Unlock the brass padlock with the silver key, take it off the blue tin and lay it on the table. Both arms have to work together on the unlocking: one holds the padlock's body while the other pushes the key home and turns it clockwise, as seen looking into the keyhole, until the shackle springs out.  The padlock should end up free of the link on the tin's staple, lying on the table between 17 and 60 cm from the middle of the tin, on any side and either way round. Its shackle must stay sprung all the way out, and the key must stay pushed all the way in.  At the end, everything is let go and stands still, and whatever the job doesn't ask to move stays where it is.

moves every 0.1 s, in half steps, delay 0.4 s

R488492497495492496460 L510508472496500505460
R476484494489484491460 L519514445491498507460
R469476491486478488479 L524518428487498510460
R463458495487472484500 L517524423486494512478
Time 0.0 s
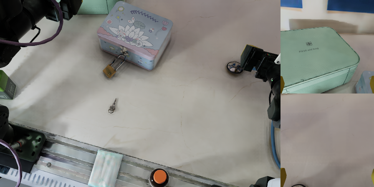C566 R584657350512546588597513480093 L453631383542522588591489459093

R456452501487466484500 L508538423481488514488
R455458499485466485500 L503546425479486515500
R452464495483466484500 L500546426478484517500
R450468490483466484500 L496546427480482518500
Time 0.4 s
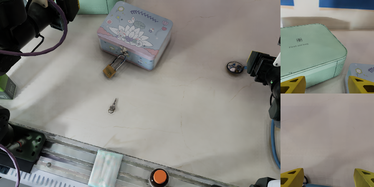C566 R583658347510552585598509483053 L458631374545524586589490456040

R450468490482466486500 L494542430482482518500
R453464489482466486500 L493536434482480516500
R453460489485466485500 L492528436485478515500
R453460487485466485500 L497516440488478512500
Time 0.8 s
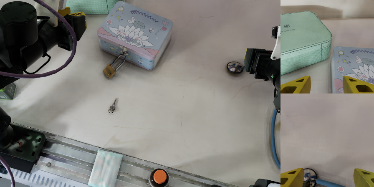C566 R578653347502558582600500497053 L464634361546533582589491454033

R452460484484466487500 L500512444491476511500
R452462484484466487500 L499516445491476511500
R454462485484468487500 L498522447491476511500
R453466483484466487500 L500524448492476510500
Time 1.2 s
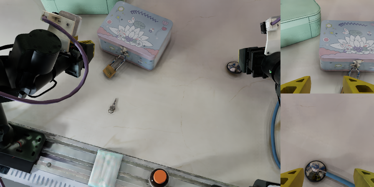C566 R572650346496566575599494511053 L468642347543546578589495454033

R453468483484466487500 L504524450494478510500
R458474482484468487500 L507522453494480508500
R456480480482468486500 L508526454494480508500
R458488480480470485500 L508528454495482507500
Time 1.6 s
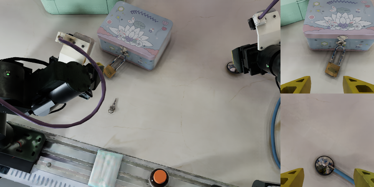C566 R567647345491572569596489524053 L472646336538554575590498456033

R463494480478472484500 L510526456497484507500
R476498484483480489500 L502514475500488506500
R483498484485484489500 L501510481500488506500
R484498487487484490500 L501510483500492506500
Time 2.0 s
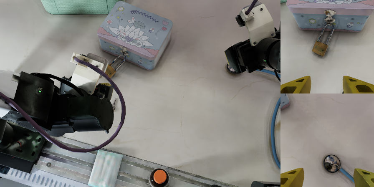C566 R560642343485577561590485541053 L477654325530563571592501460033

R482494490489484491500 L503514477501494509500
R483492493490486492500 L500514478500496511500
R488492493490490492500 L499510482500496511500
R490494494492490492500 L495508487500498511500
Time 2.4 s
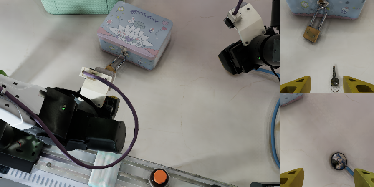C566 R556643341483583554584484551053 L480658319526566570594500465033

R492494494492492492500 L494506489500498511500
R492494494493492495500 L494508489500498511500
R489492495493492495500 L495508487500500511500
R491492496495492496500 L494506489502500512500
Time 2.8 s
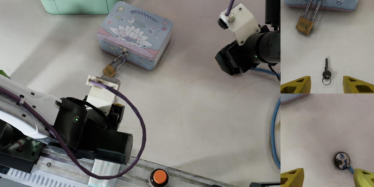C566 R554643341483585549581483557053 L482661315525568569594501466033

R493492497495494496500 L492502494502500512500
R494492498497496497500 L491498496502500510500
R496490500 L487496499504500510500
R496490500 L487496501504500510500
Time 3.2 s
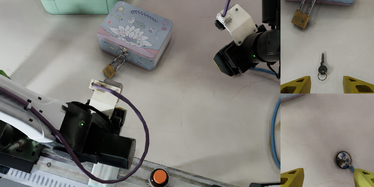C566 R553643340483587547579483560053 L483663314524569568594501466033

R496490500 L487496501504500510500
R496492498 L487496501504500510500
L488496502504500510500
L488498502505500509500
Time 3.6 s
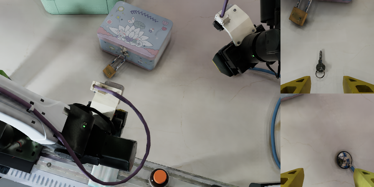C566 R552643340483587546578483561053 L484664313524570567594500467033

L492498503504500506500
L494498504
L498498504
L501498503
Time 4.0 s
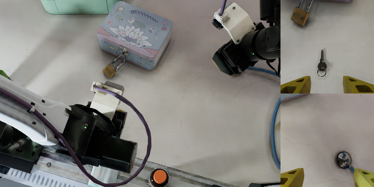C566 R552642340483588545577483561053 L483663312522570568594503467033

L501498503
L501498503
hold
hold
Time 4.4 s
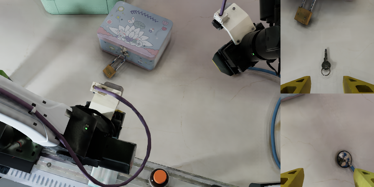C566 R552642340483588545577483562053 L482663313520570568594506466033

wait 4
L503516514
L503530523500498500500
L504534521
L501538524500498500500
L502534520
L502534520499498497500
L502530520
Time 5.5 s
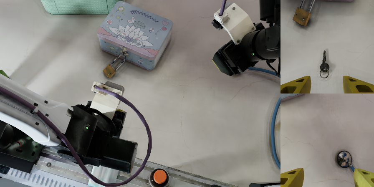C566 R552642340483588545577483562053 L483665314520570569594506467033

L504526517
L502526512
L501528509
L498528506
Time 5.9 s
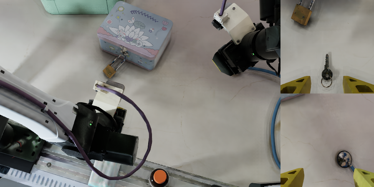C566 R552642340483588545577483562053 L483669317519570569595506468033

L497524507
L497518507
L497514507
L495512507
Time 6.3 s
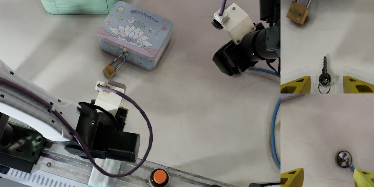C566 R552642340483588545577483562053 L483672318519569569595505468033

L493512506
L491512507
L493510506
L497506503
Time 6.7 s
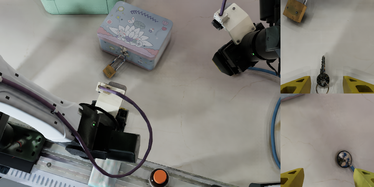C566 R552642340483588545577483562053 L484673318520569569595504468033

L496506500
L494506498
L494506498
L494506498
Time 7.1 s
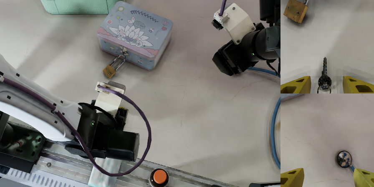C566 R552642340483588545577483562053 L484674318520569570595504469033

L494506498
L494506498
L494506498
L494506498
L494506498
L494506498498500504495
L494506498498500504495
L494506498498500506495
L494506498498500506495
L494504498498500506495
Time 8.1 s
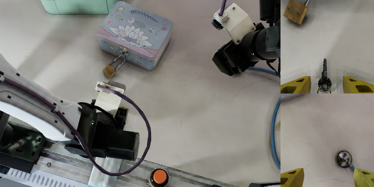C566 R552642340483588545577483562053 L484674319520568570595504469033

L492504499498500506495
L492504499498500506495
L492504499500500506495
L490504498500500506495
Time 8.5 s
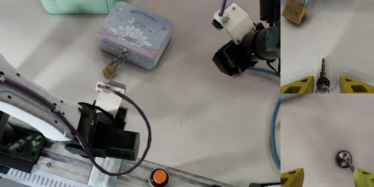C566 R552642340483588545577483562053 L484674319521568570595503468025

L489504500500500506495
L489504500500500506495
L489504500500500506495
L490504498500500506495
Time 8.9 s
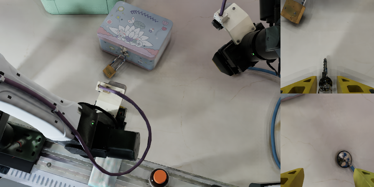C566 R552642340483588545577483562053 L484674318522569570595502468019

L490504498500500506495
L490504498500500506495
L492504499500500506508
L492504499500500506500
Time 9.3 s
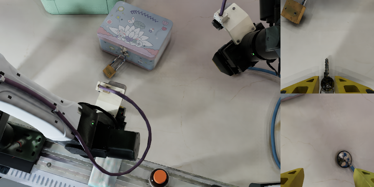C566 R552642340483588545577483562053 L484674319521569570595502468015

L492504499
L492504499
L492504499
L492504499
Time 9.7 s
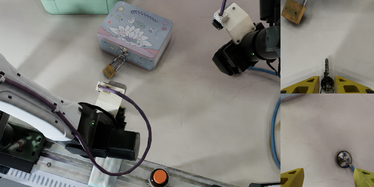C566 R552642340483588545577483562053 L484674319521569570595503468015

L492504499
L492504499
L492504499
L492504499
L492504499
L492504499
L492504499
R485504500499490493500 L485478511487498499500
R468508500497480486500 L477452523477496493500
R463510500496476483500 L476440527474496489500
R461512499495472476500 L493428527469496476500
R461514495494470472500 L505428530467498469500
R456518492492466468500 L502436538463498465500
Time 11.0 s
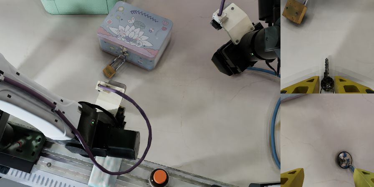C566 R551642340483588545576483562053 L484674319520569569595503469015

R456522486489464465500 L504442538463500463500
R461524484487464464500 L507446535462502462500
R463526480488464462500 L511446535462504460500
R464524478486464462500 L518440536463504459500
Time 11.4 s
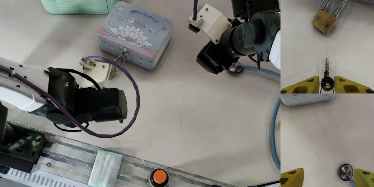C566 R542642342483589543564476573053 L476667325517580557597497476015

R465524479486462460500 L525432539465506453500
R467524480486462460500 L534420544469506450500
R470526479486462460500 L537412552474504448500
R470526479485464457500 L535414556477506447500
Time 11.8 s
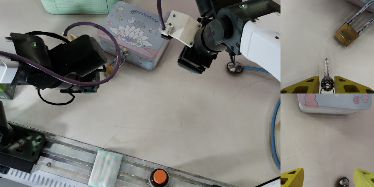C566 R530644342487591539541469586053 L468663333521591536598481490015

R470526479485462457500 L529422555475506451500
R471526477485462457500 L524430558476506453500
R475526477486462455500 L521430559478506454500
R475528477486462455500 L518434562481504453500
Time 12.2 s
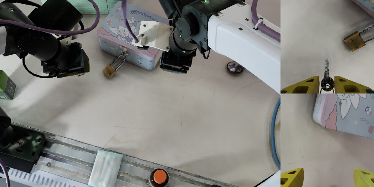C566 R519646342493593535517466593053 L464659338531594514595468505015

R474530478487462453500 L513436562480502455500
R474534480485462453500 L511438563480502455500
R474538480485462453500 L506440563481502457500
R471544481486462451500 L502442564480500459500
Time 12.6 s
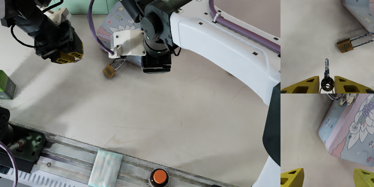C566 R508649343500594534492466594053 L461655345545589495588457520015

R471548481486460451500 L499444560480498459500
R473550482486462451500 L498446556481498462500
R481548483487466453500 L498448547486498466500
R494540484487472458500 L500452541490500472500
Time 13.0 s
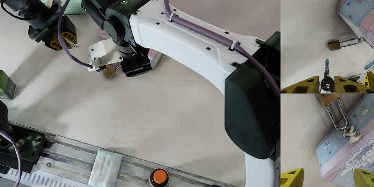C566 R497652343506594533472470591053 L459652352557580481580450534015

R516528483489482465500 L505456530498500478500
R522524483488486467500 L509464521507502483500
R524522484490488468500 L511468515512502488500
R517526485490486468500 L509472519515500491500
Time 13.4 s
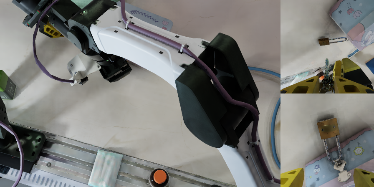C566 R483659344513593534448477583053 L456649360570565469570447548015

R520530478488488467500 L508476523516500492500
R524528478487488469500 L509478525516500492500
R527524481488490471500 L506480522516500494500
R529522482488492471500 L505486515512500496500
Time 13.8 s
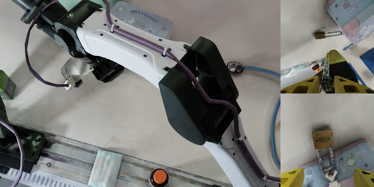C566 R479661345516592535441480578053 L456647360573559465567447551015

R528522484490492472500 L503492508507500499500
R529524482490492472500 L501494507506500500500
R535522478490494472500 L500494506506500500500
R538518481489496474500 L500496504506500500500
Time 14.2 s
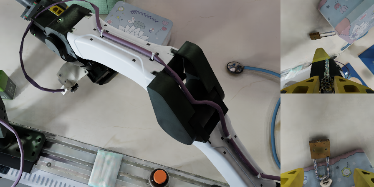C566 R477663344518592535437484576053 L456645362574558467566443549015

R540516482490498476500 L501496503
R540514482490498476500 L501498503
R540516482490498476500
R542516483490500476500 L501504503
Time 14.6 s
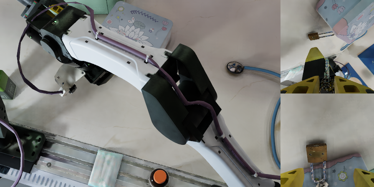C566 R475664344519591536434485573053 L457645363575558468566442549015

R537514483491500479500 L500504500
R530508486494500484500
R519502491495500491500
R511500494496500494500
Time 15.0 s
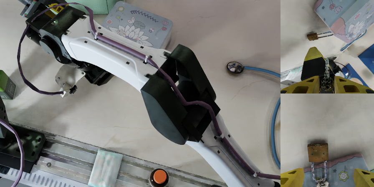C566 R476665344521591535433487573053 L457644363575559469565441547015

R508500497
R503500499
hold
hold
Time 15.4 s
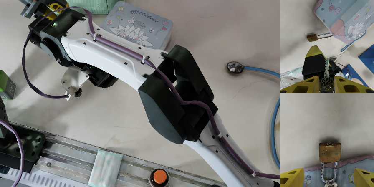C566 R479666343528590533432494573053 L457644363575559470565441547015

hold
hold
hold
R501514507498498499506
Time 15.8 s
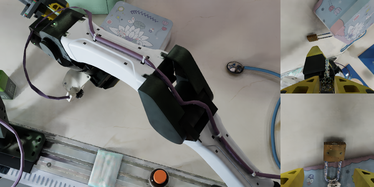C566 R480666342529590532432496573053 L457644363575559470565441547015

R504524510498498499506
R505532513496498498500
R503530514
R504528517497500501500
R499526517
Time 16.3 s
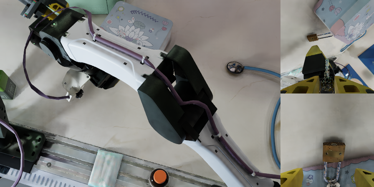C566 R480666342529590532432497573057 L457644363575559470565441547015

R498522516498502504500
R496520516
R493520517498502504500
R495514513
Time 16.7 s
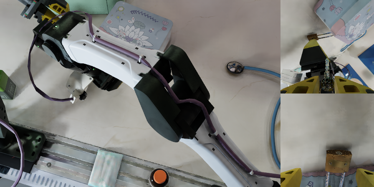C566 R481670342532590530431501572058 L457644363575559470565441547015

R494510510
R499504502
hold
hold
